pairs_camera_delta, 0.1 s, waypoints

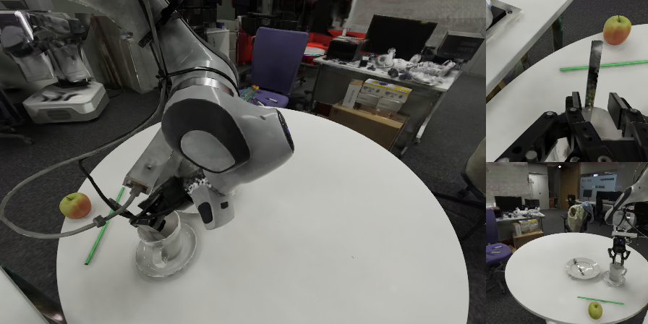R -212 107 428, -80 45 40, 4 -63 78, 36. Camera 511, 3 -78 -63

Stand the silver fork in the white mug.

position x=+8 y=-19 z=-13 rotation rx=+0.2 ry=+0.5 rz=-0.1 grip=+1
